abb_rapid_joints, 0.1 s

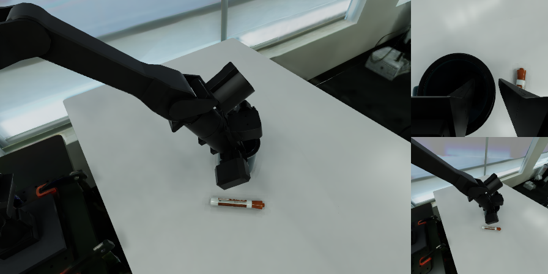R joints -12 114 71 -14 6 17, 462 -119 81, 50 -21 -84, -50 -86 -8, 36. Camera 223 -351 512, 35 57 -74, 83 -56 -3
MoveAbsJ [-12.4,114.2,71.0,-14.1,5.7,17.2], vmax, fine, tool0;
g_MoveTo 36.2;

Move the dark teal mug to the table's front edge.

MoveAbsJ [-12.1,110.7,70.8,-17.8,5.5,16.4], vmax, fine, tool0;
g_MoveTo 34.0;
